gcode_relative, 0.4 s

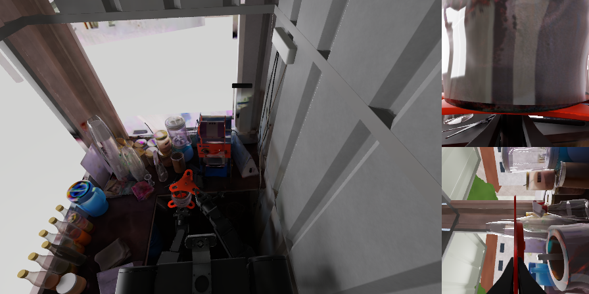R 436 54 257, 83 55 11, 8 7 -99, 3. L 495 163 51, 86 -5 50, -1 -100 -8, 18. Camera -100 -62 1188, 67 -2 -75, -7 -100 -3

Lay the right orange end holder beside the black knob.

T1 G91 G1 X10.6 Y-53.2 Z-17.5 A-0.6 B0.9 C-7.4 S0.0
T2 G91 G1 X0.0 Y0.0 Z0.0 A0.0 B0.0 C0.0 S0.0
